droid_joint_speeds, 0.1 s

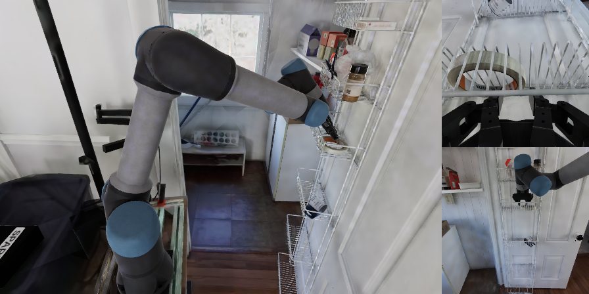R joints -155 -67 91 -145 -116 215, 647 327 279, 61 -20 -76, 31 95 0, 36. Camera 167 -381 672, 8 85 -53, 100 -8 2

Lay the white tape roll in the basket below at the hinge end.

[-0.05, 0.05, -0.08, 0.15, 0.11, 0.07, 0.58]
